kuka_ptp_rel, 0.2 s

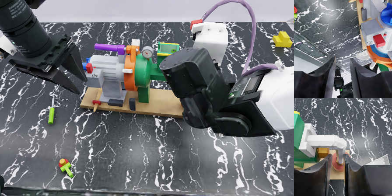R joints 60 84 36 15 60 30, 288 -89 125, 96 -8 -26, -8 -100 1, 23. L joints -21 78 71 -74 7 -91, 213 165 172, 11 -17 -98, 92 -35 17, 28. Camera -104 -8 483, 67 5 -74, 6 -100 -2

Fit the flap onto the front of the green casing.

R: PTP_REL {A1 1.75, A2 -1.01, A3 0.27, A4 -3.20, A5 1.31, A6 2.30}
R: GRIP(22.8)
L: PTP_REL {A1 -0.74, A2 -2.07, A3 -3.40, A4 0.30, A5 -1.25, A6 2.20}
L: GRIP(27.9)
